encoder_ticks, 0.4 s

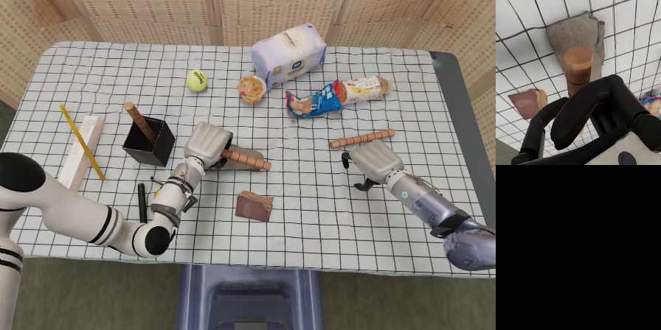R joints 40 -66 -1 -100 -61 48 -16, 369 -262 86, -10 25 -96, 93 36 0, 45, tips -9 87 126, -20 126 145, -22 77 84, -37 81 73, -51 82 59. L joints -64 -94 -2 -98 32 75 43, 421 70 103, 9 -40 -91, 94 -26 21, 22, tips -4 93 120, 16 114 145, 16 79 82, 31 83 70, 47 86 60. Camera 142 7 739, 36 1 -93, 1 -100 -1
2506,1295,2035,908,1359,2590,1861,45,-9,87,126,-20,126,145,-22,77,84,-37,81,73,-51,82,59,1319,975,2026,936,2413,2903,2537,22,-4,93,120,16,114,145,16,79,82,31,83,70,47,86,60

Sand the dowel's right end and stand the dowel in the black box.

2506,1295,2035,908,1359,2590,1861,50,-8,87,125,-20,126,145,-22,77,84,-37,81,73,-51,82,59,1306,987,2116,891,2549,2980,2618,0,-4,92,121,16,115,145,16,79,82,31,83,70,47,86,60
